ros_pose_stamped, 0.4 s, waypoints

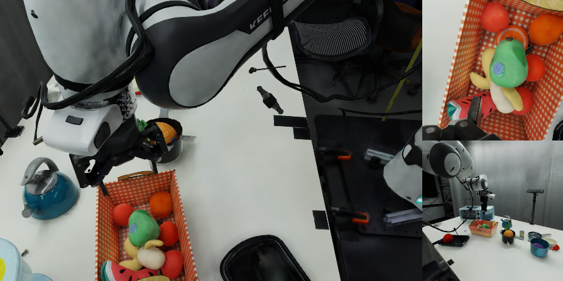R 652 206 221, 0 1 -100, -82 -57 0, 87. Camera 481 507 668, 6 -68 -74, -100 -9 0
pose: {position: {x: 0.6518, y: 0.2065, z: 0.2213}, orientation: {x: -0.887, y: 0.461, z: 0.004, w: 0.002}}
gripper: {position: 0.0872}

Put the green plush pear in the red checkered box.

finished: true
